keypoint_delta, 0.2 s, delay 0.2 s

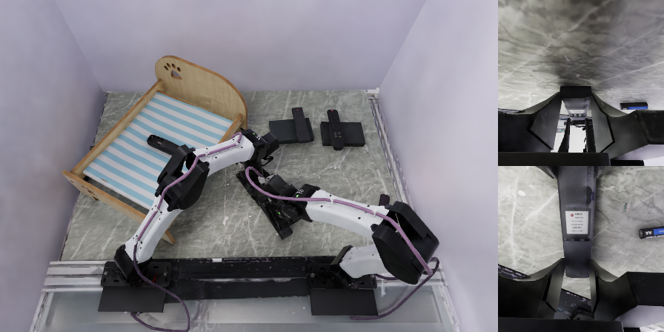R 117 919 327, -16 95 28, 86 0 51, 34. L 60 941 421, 13 97 -19, 86 -1 52, 41. Camera 958, 1 86 50, 100 -2 0

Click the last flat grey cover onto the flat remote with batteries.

R503508498534503511476503477 L500500500467500478536500520
